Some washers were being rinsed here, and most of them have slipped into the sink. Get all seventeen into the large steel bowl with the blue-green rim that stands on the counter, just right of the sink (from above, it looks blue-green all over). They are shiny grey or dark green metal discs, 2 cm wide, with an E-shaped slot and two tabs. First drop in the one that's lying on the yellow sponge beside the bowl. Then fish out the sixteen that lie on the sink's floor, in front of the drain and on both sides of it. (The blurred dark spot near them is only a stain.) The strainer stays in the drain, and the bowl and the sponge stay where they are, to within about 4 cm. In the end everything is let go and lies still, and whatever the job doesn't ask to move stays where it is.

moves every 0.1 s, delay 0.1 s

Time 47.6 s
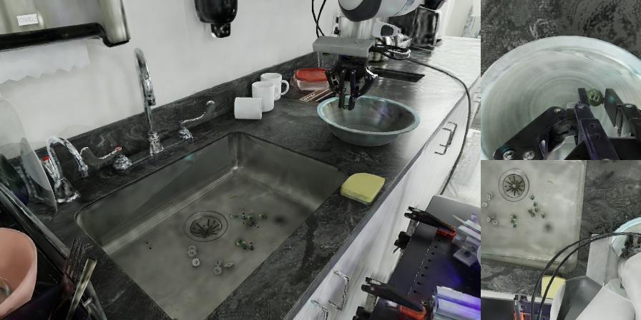C531 R570583447500600497427502569021e617458358

R537530511503499500490
R532534510
R527533509
R522530508502499500490
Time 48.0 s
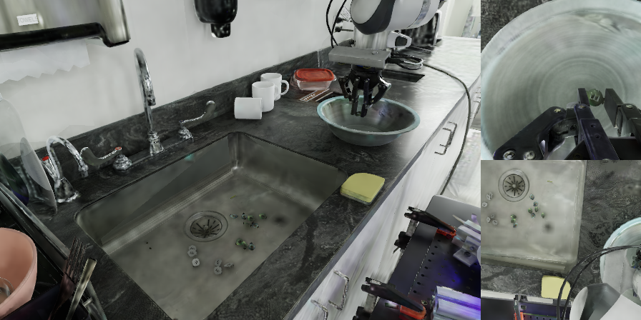C531 R580591450500600498427501568021e617459361

R515521506
R512517505
R510514504
R510514503
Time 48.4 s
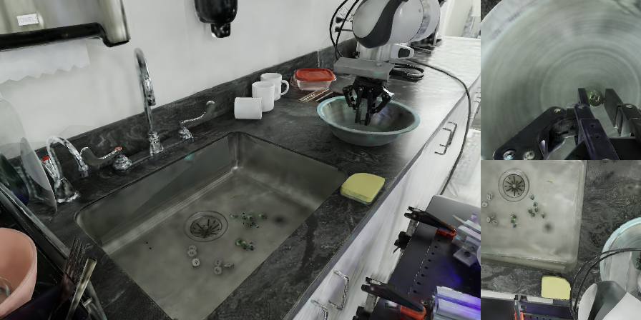C531 R583597452500600498426501567021e616460365

R510513503
R510513502
R510512502
R510512502
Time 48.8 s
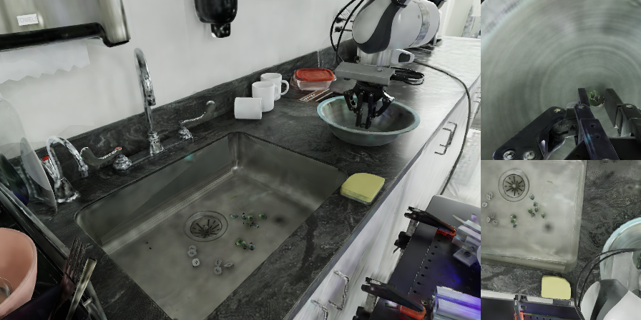C531 R585600453500600499426501567021e615461367

R509511502
R508508502
R507506501
R506504501
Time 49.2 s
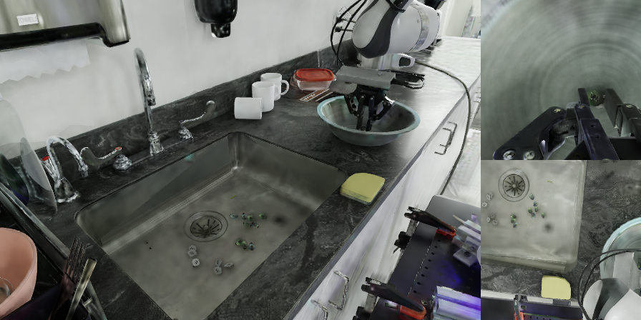C531 R586602453500600498426501567021e614462369

R506502501
R506502501
R506502501
R505502500
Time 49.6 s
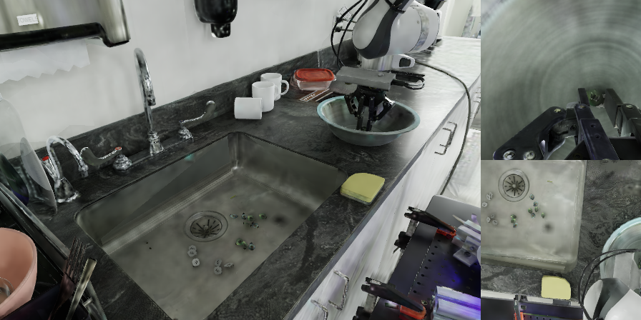C531 R586603453500600499426501567021e614462369

R504501499
R501500499
hold
hold
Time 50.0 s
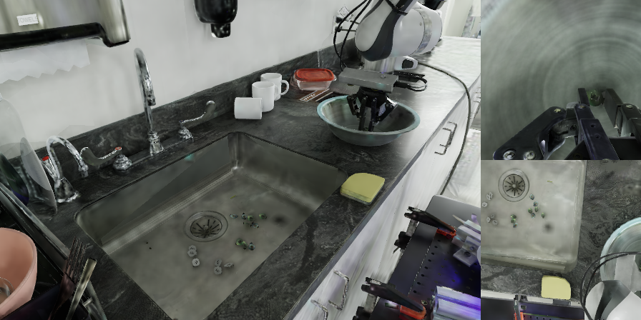C531 R587603453500600500426500567021e614462369

R499498499
R499498499
R499498499
hold
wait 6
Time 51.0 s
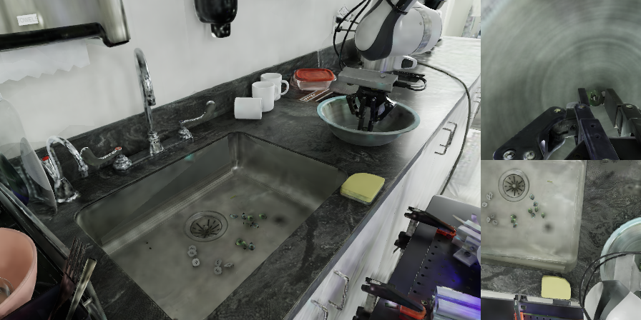C531 R587603453500600500426499567021e614461369

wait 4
R500495500499499500519
R501490500499499500519
R490469494499499500519
R479450487499500500511
